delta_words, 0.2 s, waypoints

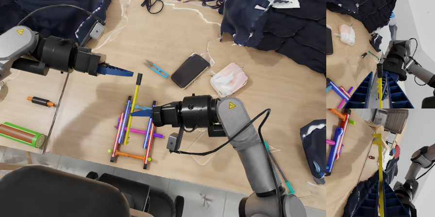R -83 679 139, -93 37 2, -36 -87 -33, 7. L -99 629 245, 97 19 -18, 9 -88 -46, 26. Camera 911, 0 98 22, 100 0 0

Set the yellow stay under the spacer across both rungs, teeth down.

R right 0 tipaway 0 close 7 L right 5 down 1 near 2 tipaway 0 open 1
